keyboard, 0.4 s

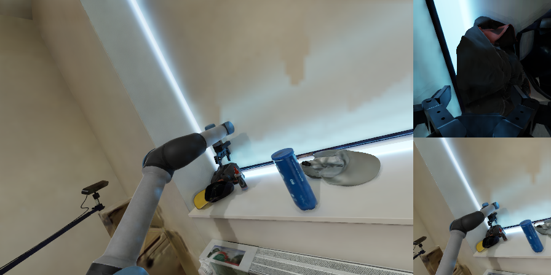R 19 267 1117, -5 98 19, -78 8 -63, 85. Camera 402, -2 3 100, 89 45 0

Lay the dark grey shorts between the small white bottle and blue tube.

> f10 x4
